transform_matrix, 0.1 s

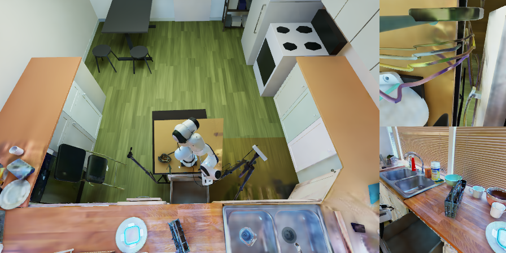R 158 95 -26, -27 -41 -87, 96 -3 -29, 53. Camera 576 -22 1701, -48 3 -88, 7 100 0
matrix: -0.092 0.958 -0.272 0.158 0.912 -0.028 -0.408 0.095 -0.399 -0.286 -0.871 -0.026; gripper: 0.053

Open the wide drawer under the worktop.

matrix: -0.090 0.957 -0.275 0.183 0.912 -0.032 -0.409 0.092 -0.401 -0.287 -0.870 -0.004
